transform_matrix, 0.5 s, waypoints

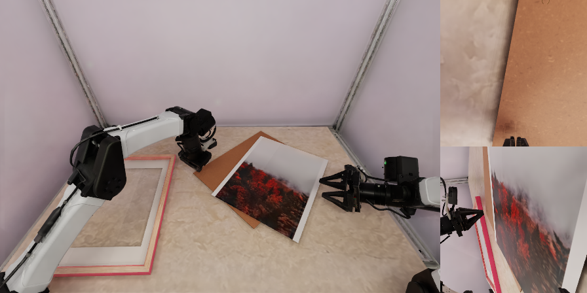R 308 -318 78, 47 79 -40, -20 -34 -92, 54. L 438 86 31, 15 -9 -99, -58 -81 -1, 0. Camera -86 3 579, 77 0 -64, 0 -100 0
right matrix: 0.858 -0.203 0.471 0.308 -0.513 -0.339 0.788 -0.318 0.000 -0.918 -0.396 0.078; gripper: 0.054
left matrix: 0.799 -0.584 0.145 0.438 -0.577 -0.812 -0.088 0.086 0.169 -0.014 -0.986 0.031; gripper: 0.000

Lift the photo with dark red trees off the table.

right matrix: 0.877 -0.201 0.437 0.293 -0.479 -0.298 0.825 -0.316 -0.035 -0.933 -0.358 0.052
left matrix: 0.801 -0.580 0.148 0.439 -0.573 -0.815 -0.091 0.085 0.174 -0.012 -0.985 0.034
